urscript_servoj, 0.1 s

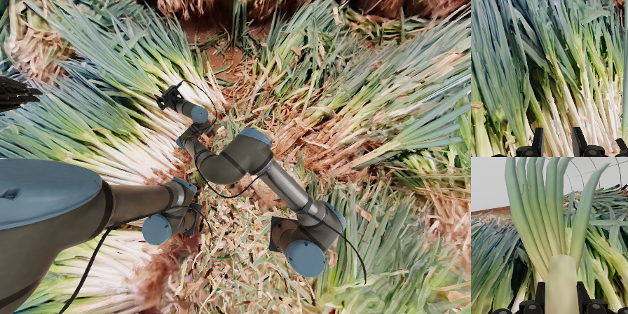R joints -35 -161 -54 28 102 5, 634 492 340, 40 91 -10, 90 -41 -12, 30. L joints -16 -91 -90 -73 59 21, 420 740 587, 59 9 -81, 62 -69 37, 30. Camera 219 -40 947, 20 10 -98, 14 -99 -7
servoj([-0.6102, -2.8148, -0.9363, 0.4829, 1.7818, 0.0922]) # right
rq_move(168) # right
servoj([-0.2836, -1.5852, -1.5718, -1.2724, 1.0266, 0.3750]) # left
rq_move(168) # left

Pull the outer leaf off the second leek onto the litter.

servoj([-0.6061, -2.8341, -0.9115, 0.4365, 1.7918, 0.0868]) # right
rq_move(169) # right
